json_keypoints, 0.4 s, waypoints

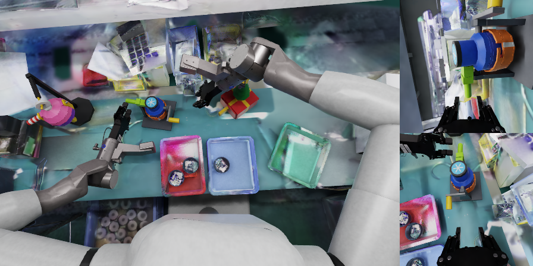R 453 39 157, -2 56 -83, 98 -16 -13, 36. L 433 301 123, 96 -13 -26, -26 3 -97, 35. Camera 138 3 855, 27 4 -96, 1 -100 -4
{"right": {"points": [455.6, -28.2, 256.8, 425.8, 43.3, 160.9, 481.1, 34.0, 153.5]}, "left": {"points": [318.2, 316.9, 154.3, 425.9, 301.7, 96.8, 440.0, 299.9, 149.5]}}

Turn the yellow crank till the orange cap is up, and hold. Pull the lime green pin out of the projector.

{"right": {"points": [410.2, 44.7, 221.6, 373.2, 110.4, 124.2, 427.3, 102.9, 114.4]}, "left": {"points": [318.4, 317.0, 154.4, 426.0, 301.7, 96.6, 440.2, 299.9, 149.7]}}
